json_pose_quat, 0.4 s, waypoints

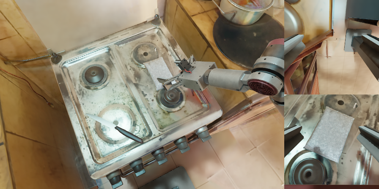R 538 -136 72, 65 20 -73, 34 -94 4, 82. L 317 465 129, -1 -1 -100, 3 -100 1, 83. Camera 272 96 680, 34 -16 -93, -43 -90 0
{"right": {"position": [0.538, -0.136, 0.072], "rotation": [0.045, -0.915, -0.169, -0.365], "gripper": 0.082}, "left": {"position": [0.317, 0.465, 0.129], "rotation": [0.004, 1.000, 0.013, -0.004], "gripper": 0.083}}

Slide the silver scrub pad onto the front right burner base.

{"done": true}
